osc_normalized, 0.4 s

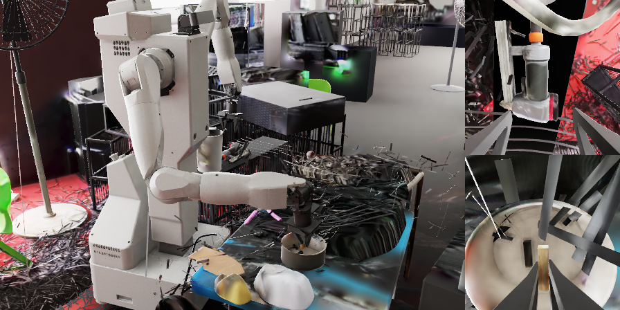R 639 -270 556, 9 19 -98, 93 -37 1, 11. L 50 567 659, -3 -16 -99, -99 17 1, 66. Camera 889 -1653 1381, -33 88 -34, 94 35 0

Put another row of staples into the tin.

[-0.012, 0.024, -0.128, -0.005, 0.005, 0.001, 0.82, 0.000, 0.000, 0.000, 0.000, 0.000, 0.000, -0.46]
